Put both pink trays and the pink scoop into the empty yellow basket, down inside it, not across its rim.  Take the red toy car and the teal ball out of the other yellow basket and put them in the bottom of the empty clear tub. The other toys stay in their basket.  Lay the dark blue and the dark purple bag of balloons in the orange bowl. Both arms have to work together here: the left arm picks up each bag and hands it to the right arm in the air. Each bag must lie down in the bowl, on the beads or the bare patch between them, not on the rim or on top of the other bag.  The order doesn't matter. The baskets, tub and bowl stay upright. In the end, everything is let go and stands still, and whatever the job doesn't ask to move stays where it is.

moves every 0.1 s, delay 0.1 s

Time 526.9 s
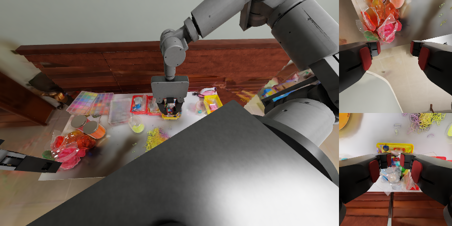C558 R502657349500600500400500498026e559510350 L374616263499600499597500477106e348550221 E468558

R500500500500500500519
hold
hold
R500500500500500500520
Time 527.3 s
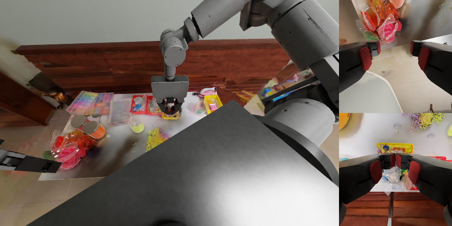C558 R502657349500600500400500498011e559510350 L374616263499600499597500477106e348550221 E468558

hold
hold
R500500500500500500521
hold
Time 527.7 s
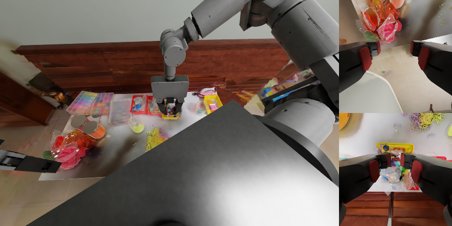C558 R502657349500600500400500498041e559510350 L374616263499600499597500477106e348550221 E468558

hold
R500499500500500500520
R500500500500500500495
hold
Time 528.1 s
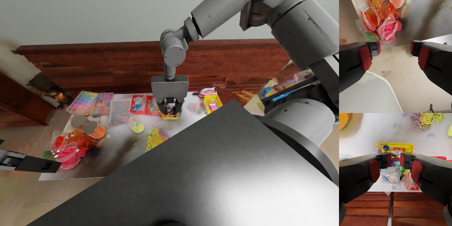C558 R502657349500600500400500498025e559510350 L374616263499600499597500477106e348550221 E468558

R500499500500500500522
hold
R500501500500500500494
R500502500500500500514
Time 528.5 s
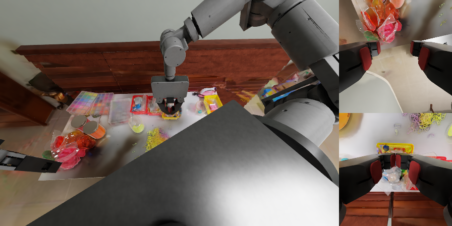C558 R502657349500600500400500498022e559510350 L374616263499600499597500477106e348550221 E468558

R500501500500500500505
hold
R500499500500500500508
R500499500500500500515
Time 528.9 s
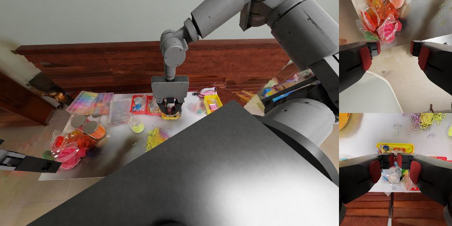C558 R502657349500600500400500498027e559510350 L374616263499600499597500477106e348550221 E468558

hold
hold
R500500500500500500518
hold
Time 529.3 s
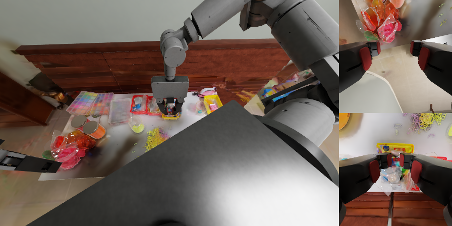C558 R502657349500600500400500498035e559510350 L374616263499600499597500477106e348550221 E468558

hold
R500500500500500500509
R500500500500500500514
hold
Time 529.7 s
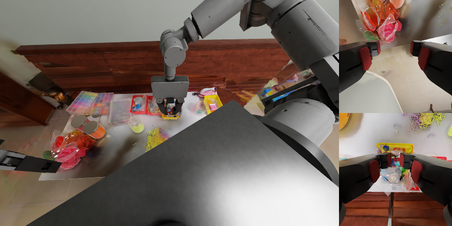C558 R502657349500600500400500498032e559510350 L374616263499600499597500477106e348550221 E468558

hold
R500500500500500500519
hold
hold
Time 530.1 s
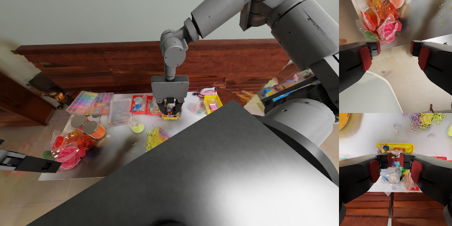C558 R502657349500600500400500498025e559510350 L374616263499600499597500477106e348550221 E468558

R500500500500500500511
R500500500500500500513
hold
hold
